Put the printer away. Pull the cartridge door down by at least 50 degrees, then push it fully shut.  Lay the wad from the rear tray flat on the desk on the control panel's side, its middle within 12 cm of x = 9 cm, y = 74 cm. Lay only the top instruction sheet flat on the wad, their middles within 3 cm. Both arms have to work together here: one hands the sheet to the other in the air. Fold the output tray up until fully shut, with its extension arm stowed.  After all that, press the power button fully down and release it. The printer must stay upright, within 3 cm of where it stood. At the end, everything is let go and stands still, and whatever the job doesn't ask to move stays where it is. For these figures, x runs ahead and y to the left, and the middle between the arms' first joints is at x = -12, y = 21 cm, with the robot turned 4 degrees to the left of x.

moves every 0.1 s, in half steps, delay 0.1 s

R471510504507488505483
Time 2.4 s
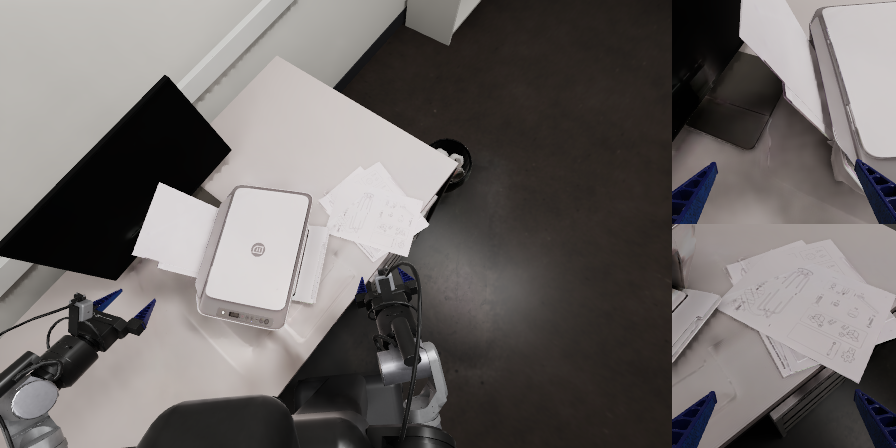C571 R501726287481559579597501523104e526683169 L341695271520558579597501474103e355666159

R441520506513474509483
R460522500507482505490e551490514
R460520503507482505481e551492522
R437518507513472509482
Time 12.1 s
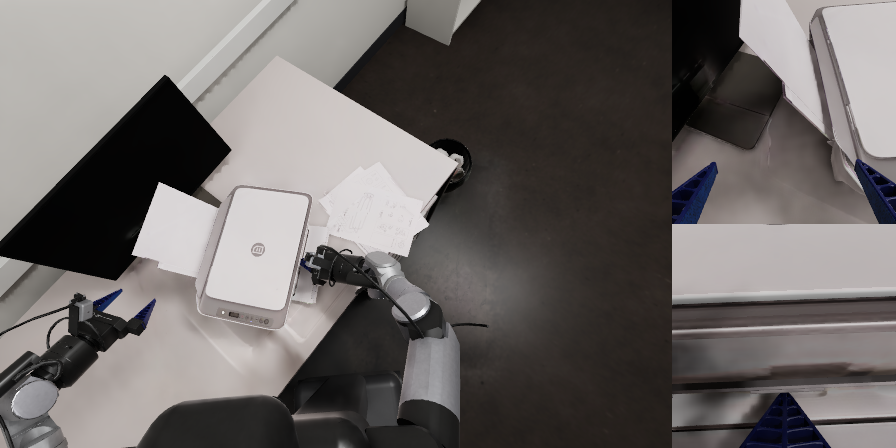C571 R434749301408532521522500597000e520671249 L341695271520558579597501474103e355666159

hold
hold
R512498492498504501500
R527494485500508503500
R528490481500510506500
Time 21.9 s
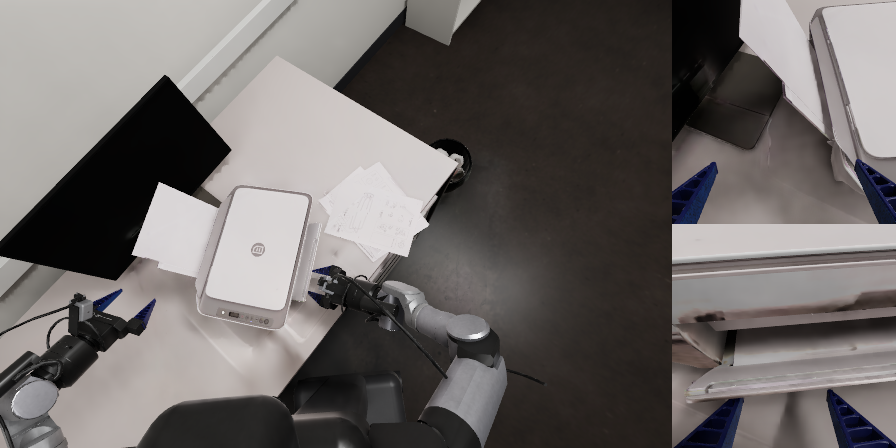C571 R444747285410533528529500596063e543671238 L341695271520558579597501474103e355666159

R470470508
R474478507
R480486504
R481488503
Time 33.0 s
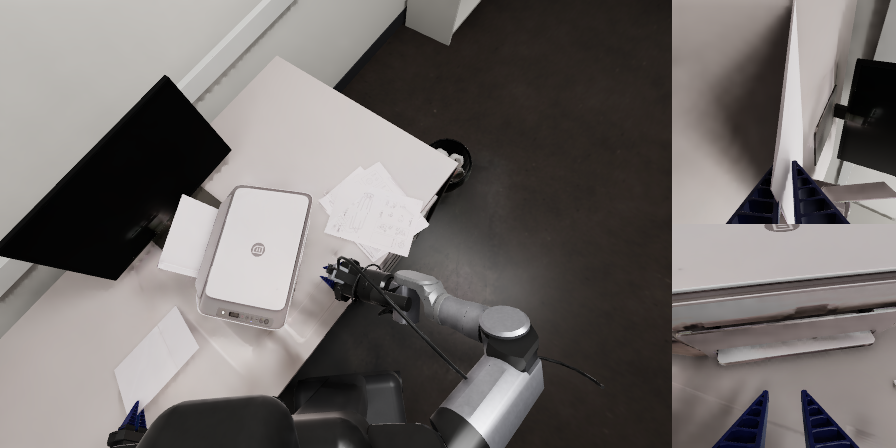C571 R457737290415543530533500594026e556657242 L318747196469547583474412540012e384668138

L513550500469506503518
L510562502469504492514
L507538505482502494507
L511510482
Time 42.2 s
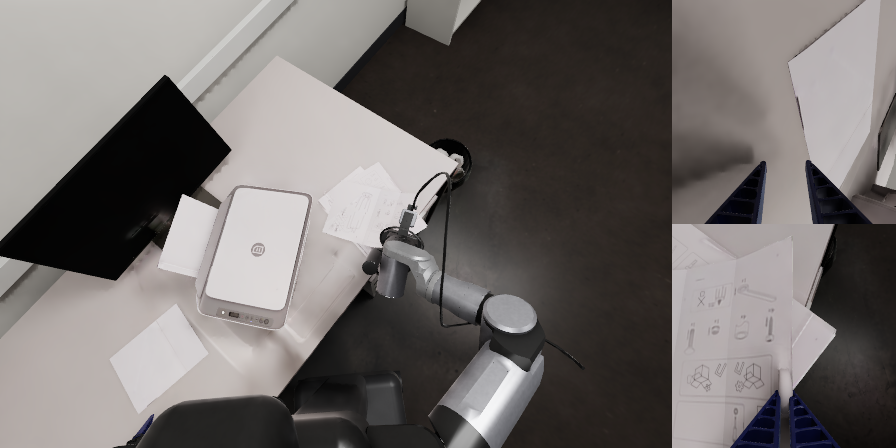C571 R523742321519579558595500468008e554651247 L326758183471564571477423560031e387663134

R507496502
R507496502
R507496502
R508496503
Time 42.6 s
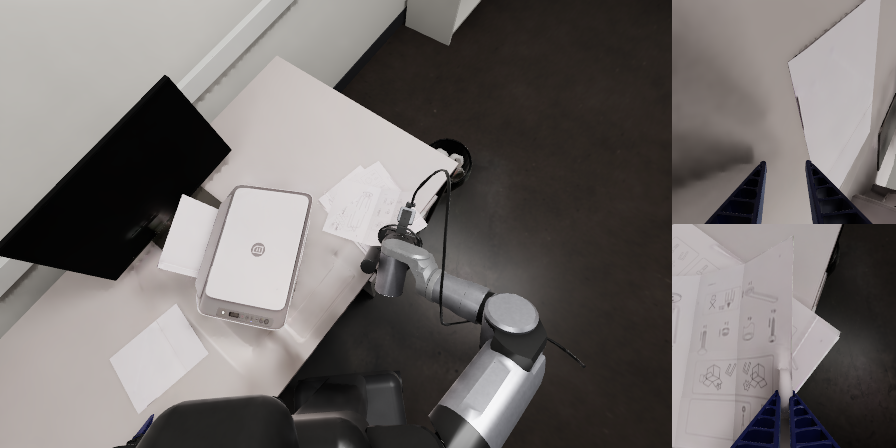C571 R522740322519579558595501468008e554650247 L326758183471564571477423560031e387663134

R505496503
R503498503
hold
hold
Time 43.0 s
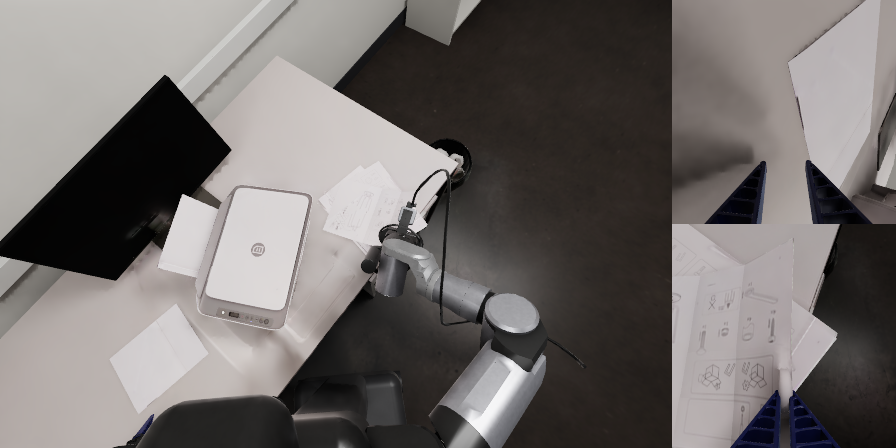C571 R523740322520579558595500468008e554650248 L326758183471564571477423560031e387663134

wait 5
R483456504497498500492
R465412512497496500492
R450388525501494502492
R450396519500494503492
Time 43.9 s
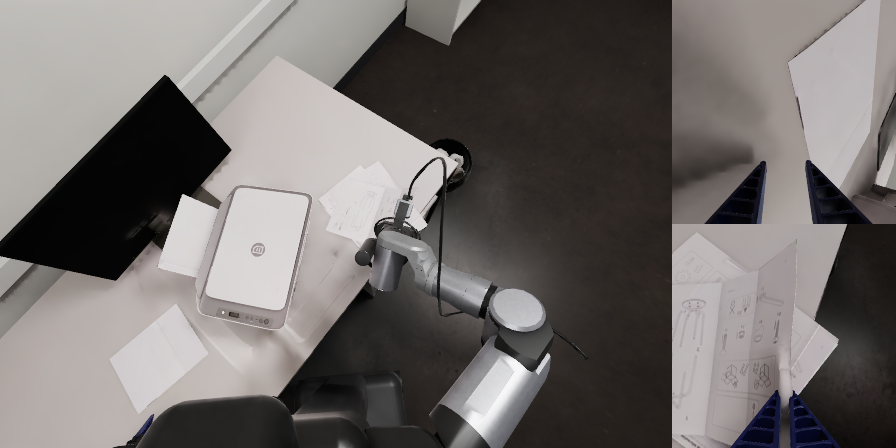C571 R519729323519580557595499469008e554645250 L326758183471564571477423560031e387663134

R452396518500492503492
R455396518500490500492
R458392518500484500492
R463390516500480500492
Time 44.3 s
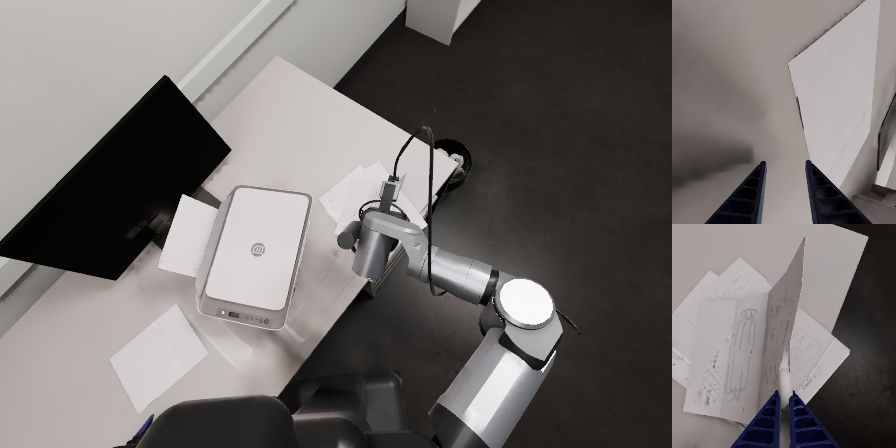C571 R509708326515581557597499476008e553635255 L326758183471564571477423560031e387663134

R472388514502476499492
R474390509500470497492
R477390507500466497492
R477390504500464497492
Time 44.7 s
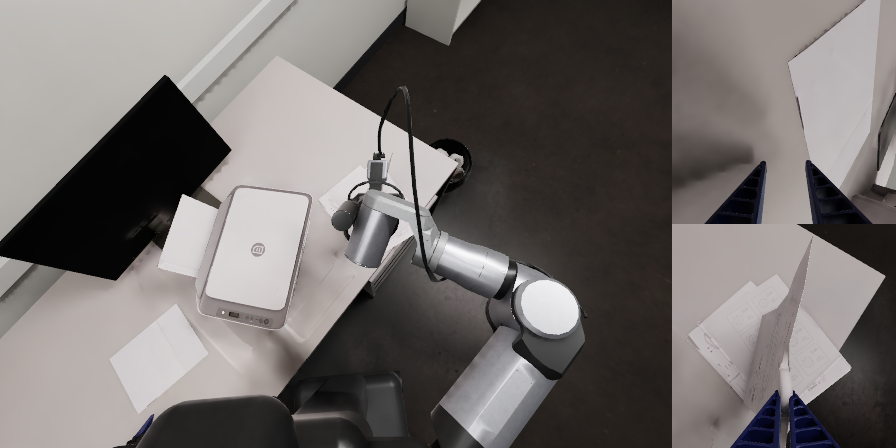C571 R503685328504582557600497496008e553624255 L326758183471564571477423560031e387663134

R470394499500464497492
R465398493502464499492
R456408485503464497492
R450414479502466496492
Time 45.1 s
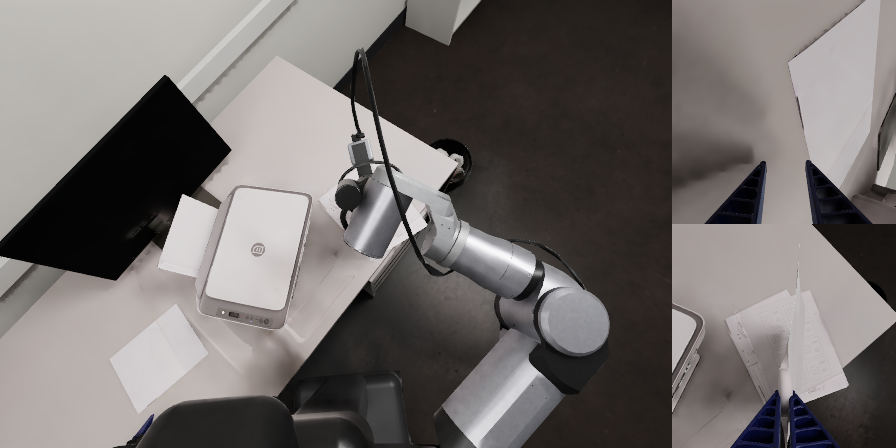C571 R496664326490582556597495525008e554615255 L326758183471564571477423560031e387663134

R438422471502464496492
R430426468502462496492
R430438462502462496492
R430446462502464499492
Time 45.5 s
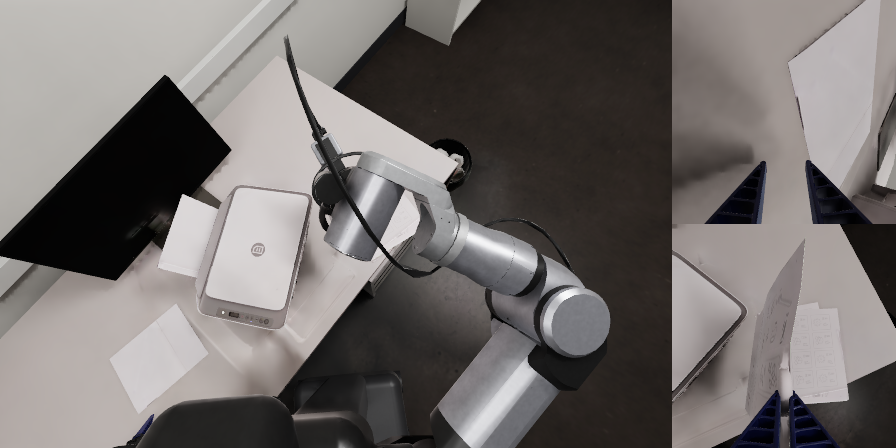C571 R483648320478583552586491550008e550609256 L326758183471564571477423560031e387663134

R435464461500466500492
R439474463498468501492
R458486473497478500492
R455492473498478501492
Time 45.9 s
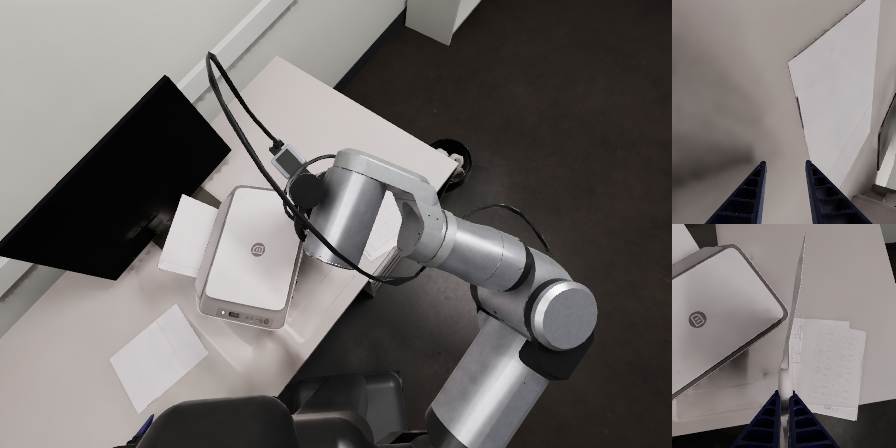C571 R470641312467583545572491569008e545606259 L326758183471564571477423560031e387663134

R445496463497470503492
R454498468497476503492
R455498470497478503492
R445500463497470503492
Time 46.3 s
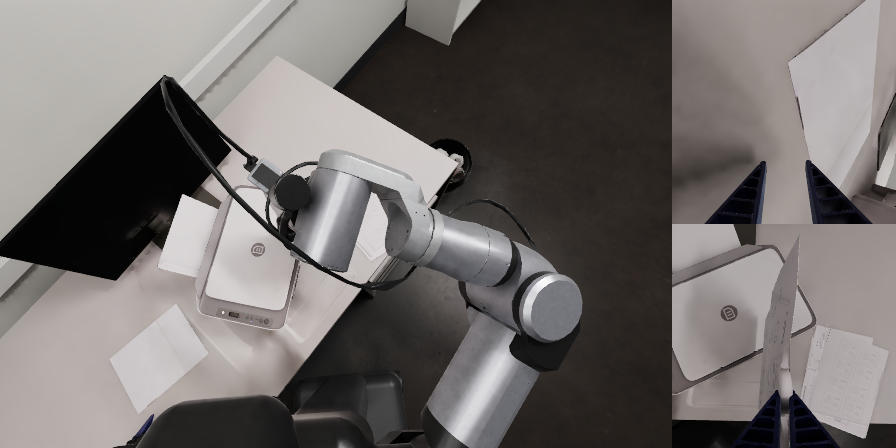C571 R461641305458583536558494581008e542607261 L326758183471564571477423560031e387663134

R453500470498476501492
R455500470497478503492e481496509
R446500462497470503492e475498511
R457502471497478503492
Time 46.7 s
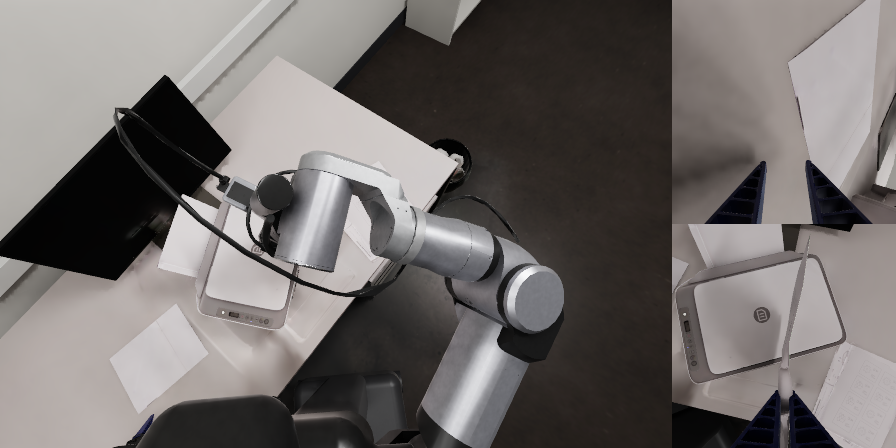C571 R451640298451583526541496591008e537607263 L326758183471564571477423560031e387663134

R454502468497478503492
R446500462497472503492
R454498468497476503492
R455498470497476503492
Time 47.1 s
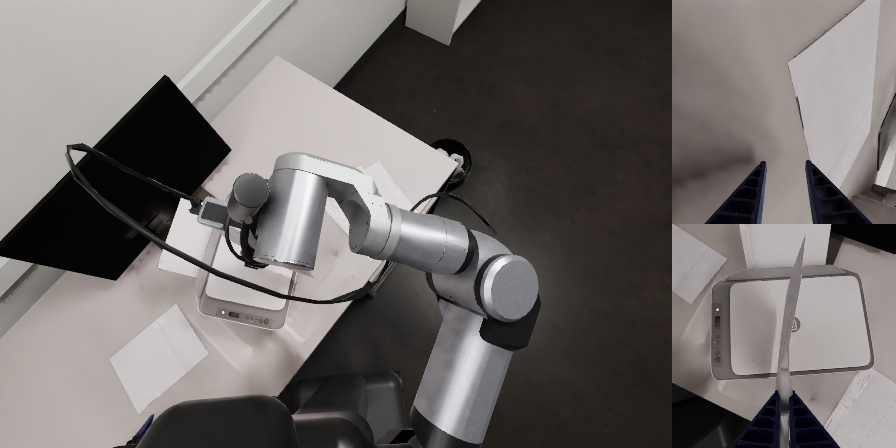C571 R441641291446583514523498597008e531608265 L326758183471564571477423560031e387663134

R446500462497472503492
R456502467496478501492
R457500469496478501492
R447500464497472503492
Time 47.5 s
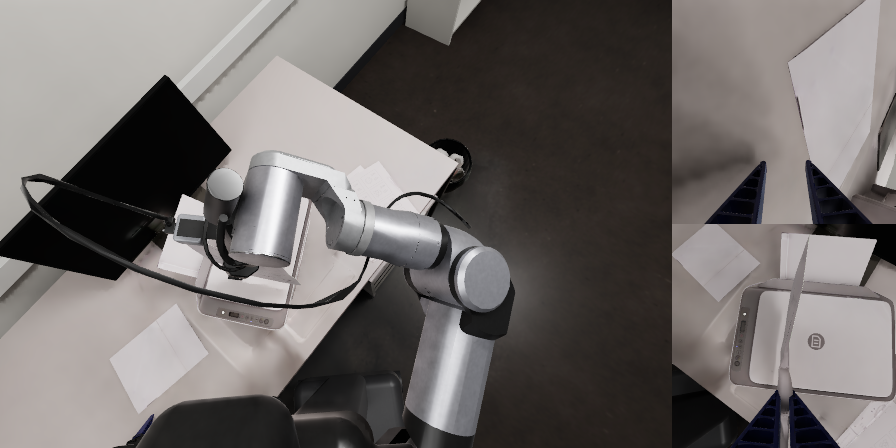C571 R431640284443582502505501600008e523609267 L326758183471564571477423560031e387663134

R457502469497476503492
R458502470496478501492
R454500468496476501492
R457500469498478501492
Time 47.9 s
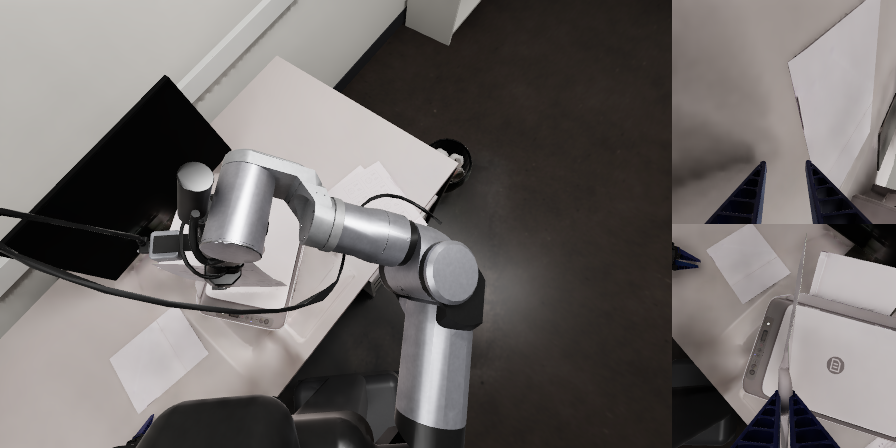C571 R422640277443581489486503599008e515610269 L326758183471564571477423560031e387663134

R478502484498490501492
R481502484497490500492
R478502484497488500492
R477502483498488501492
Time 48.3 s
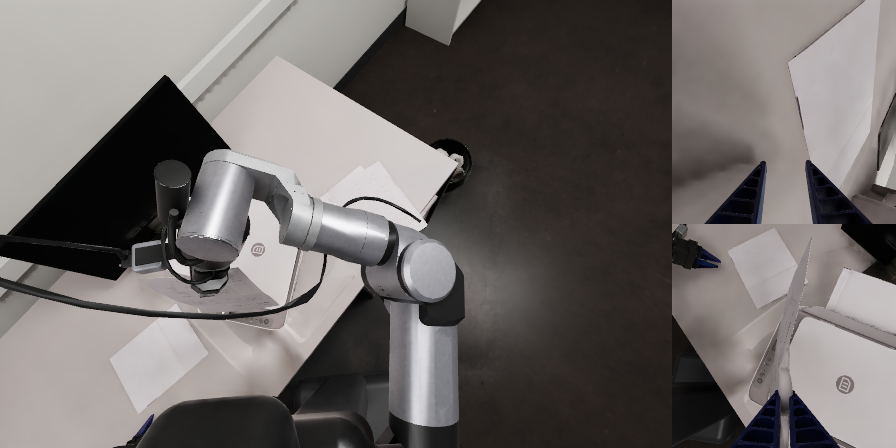C571 R416640273443580482475504597008e508610269 L326758183471564571477423560031e387663134

R482504489500492500492
R487502491499494498492
R489502491499494498492
R491502492500494500492
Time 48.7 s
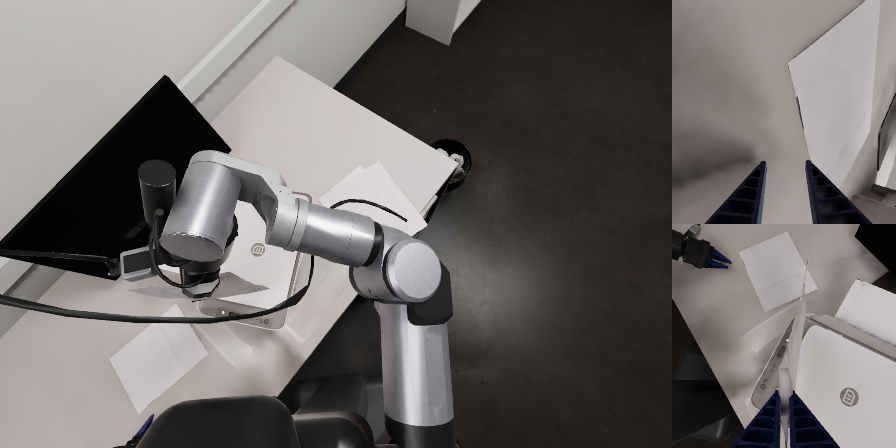C571 R413640270444580478469505595008e504610268 L326758183471564571477423560031e387663134

R489504491500494500492
R489504491497494500492
R491502492e495488497
R496502498e500488497
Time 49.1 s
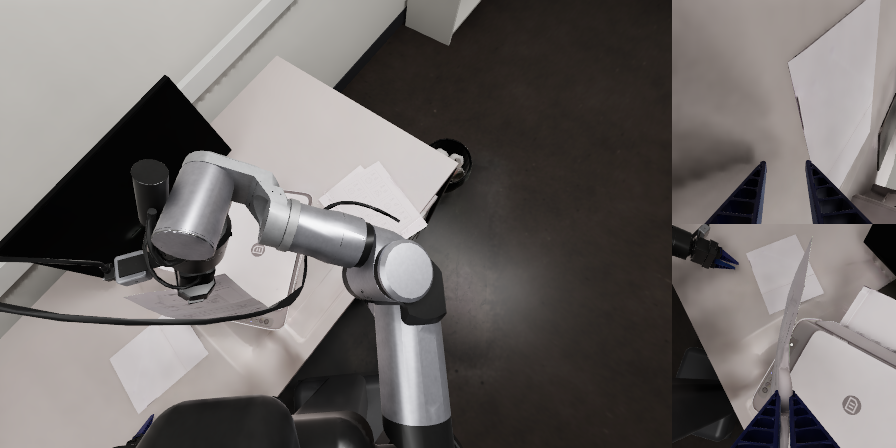C571 R411640268445580475465505593008e502610268 L326758183471564571477423560031e387663134

R501502504
hold
hold
hold
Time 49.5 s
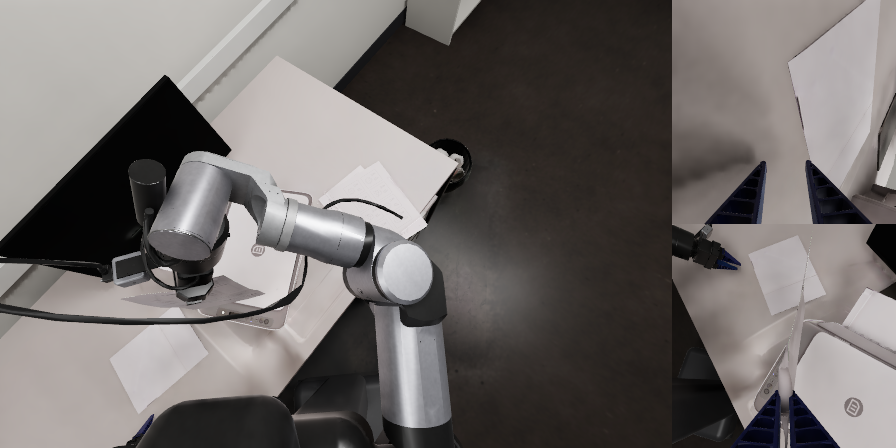C571 R410640268445580475465506593008e502608268 L326758183471564571477423560031e387663134

hold
hold
hold
hold
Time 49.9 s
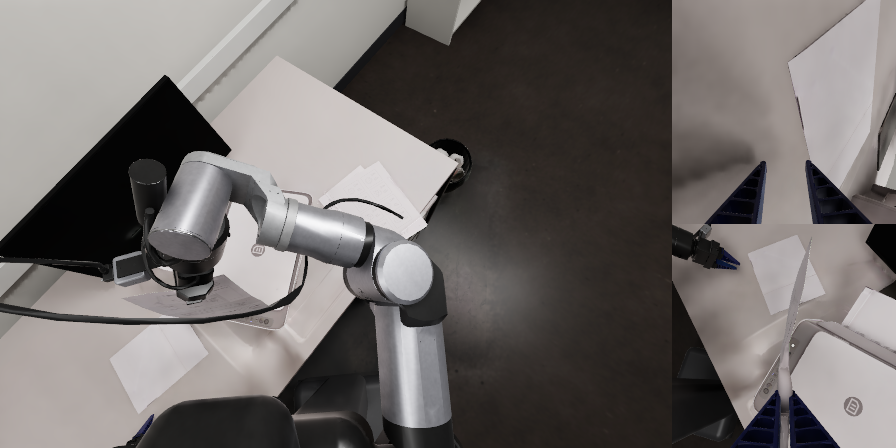C571 R410640268445580475465505594008e502608268 L326758183471564571477423560031e387663134

hold
hold
hold
hold
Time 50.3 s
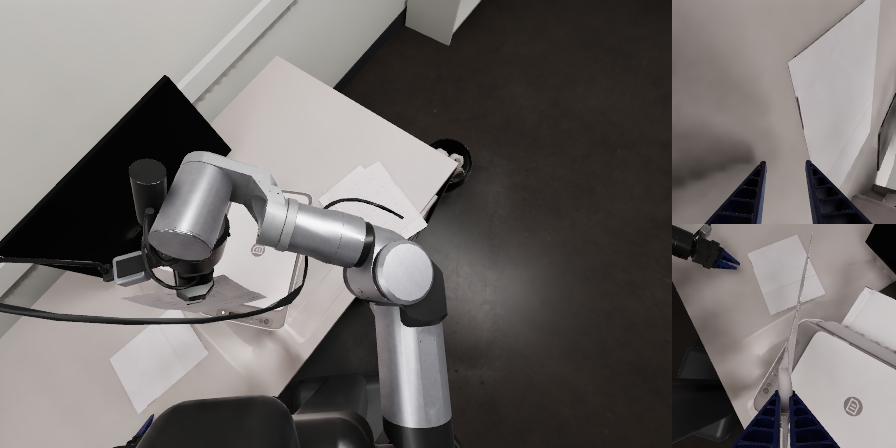C571 R410640268445580475465505594008e502608268 L326758183471564571477423560031e387663134

hold
hold
hold
hold
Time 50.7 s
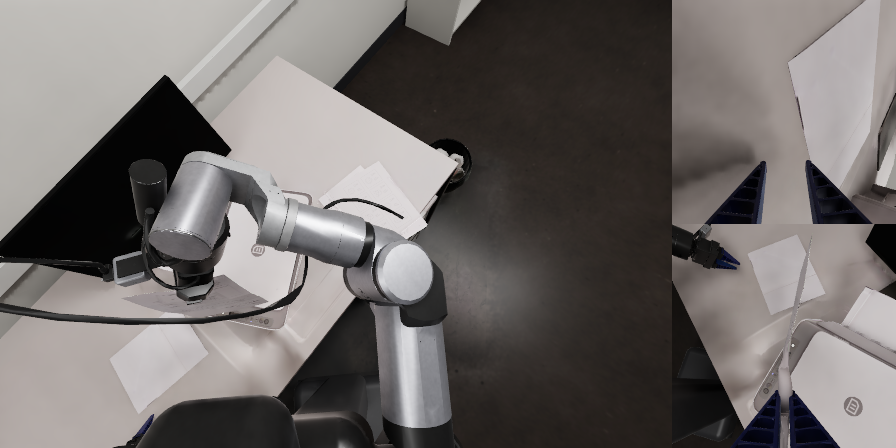C571 R410640268445580475465505594008e502608268 L326758183471564571477423560031e387663134

hold
hold
hold
hold
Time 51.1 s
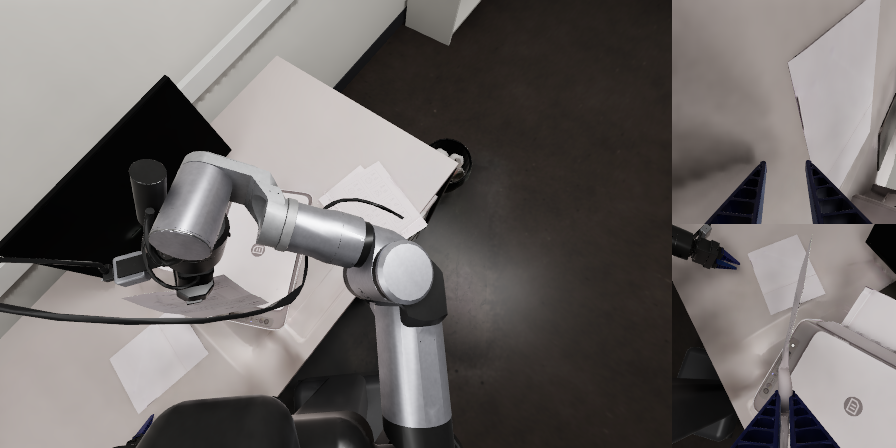C571 R410640268445580475465505594008e502608268 L326758183471564571477423560031e387663134

hold
hold
hold
hold
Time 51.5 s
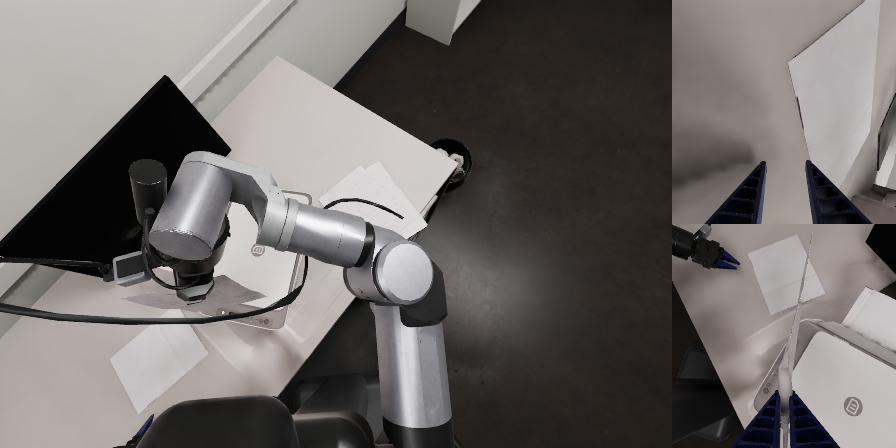C571 R410640268445580475465505594008e502608268 L326758183471564571477423560031e387663134

hold
hold
hold
hold
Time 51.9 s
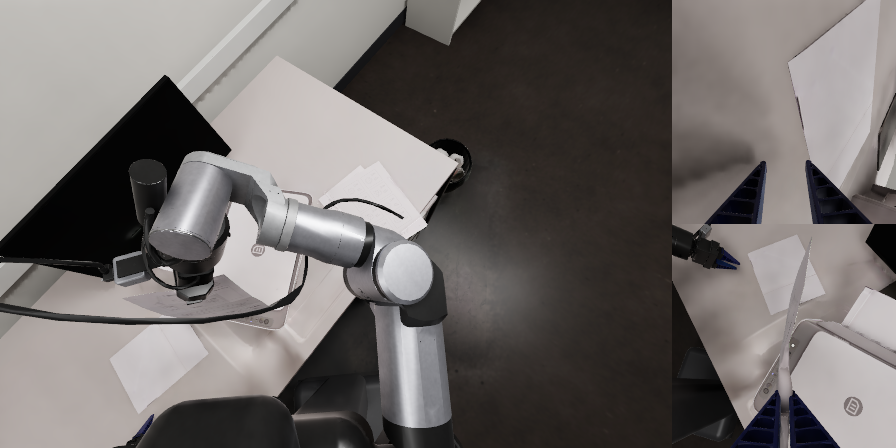C571 R410640268445580475465506594008e502608268 L326758183471564571477423560031e387663134

hold
hold
hold
hold
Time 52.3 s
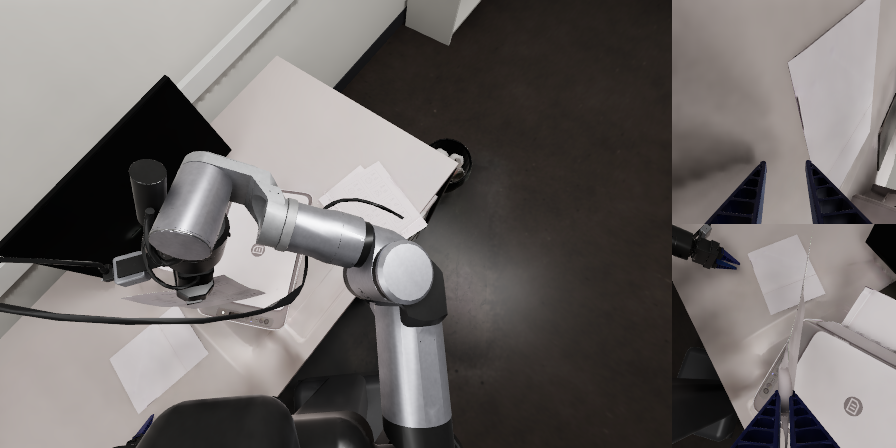C571 R410640268445580475465506594008e502608268 L326758183471564571477423560031e386663134

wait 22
L491488513503504503500e493498501
L466454553508516512500e474496504
L437404610515534527500e451490511
L422350663524550540500e429486519
L433304701529564552500e416480528
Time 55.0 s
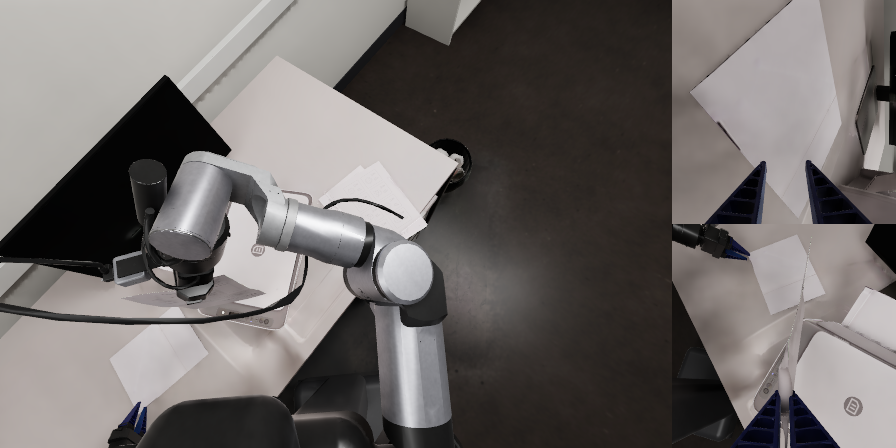C571 R410640268445580475465506594008e502608268 L317744198476555580497417556031e379661135

L465264723532576562500e405472537
L516234727533586569500e399462548
L525338629521550543500e441476530
L560336615521554548500e444470536
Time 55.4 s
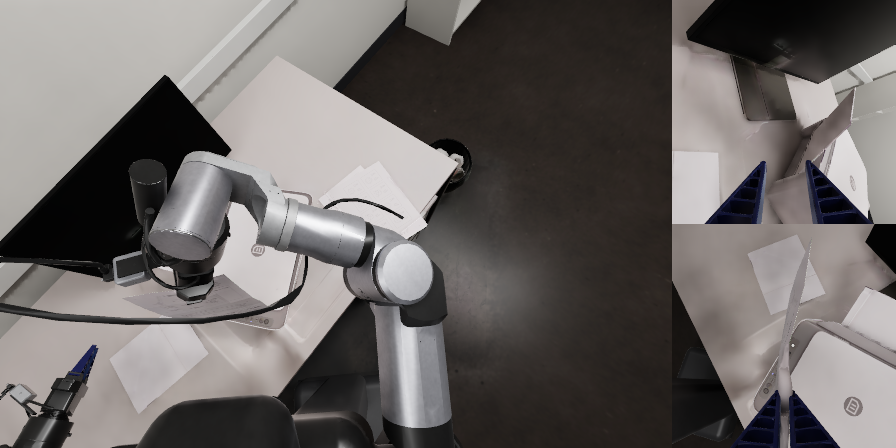C571 R410640268445580475465506594008e502608268 L313698240505531595555420524031e361655143

L618284636525580571500e421450555
L592330603522558553500e440462544
L612366562518556551500e453460543
L670342556521580577500e437438562
